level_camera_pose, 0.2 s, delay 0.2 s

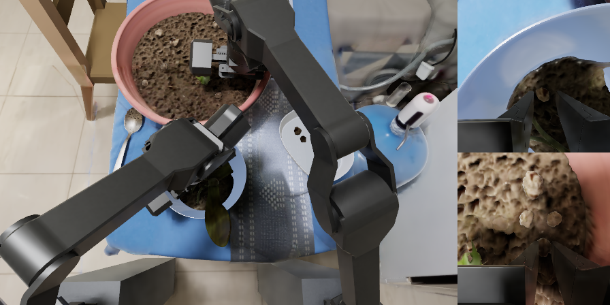R 37 534 333, 0 95 30, 100 1 -4, 9. L -71 589 124, -17 98 11, 77 6 63, 21. Camera 632, 3 96 28, 100 -3 0
R509634333500595530600501496009 L482647281483598511577506563021

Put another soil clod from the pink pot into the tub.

R510618328500595532600501496000 L482647281483598511577506563022
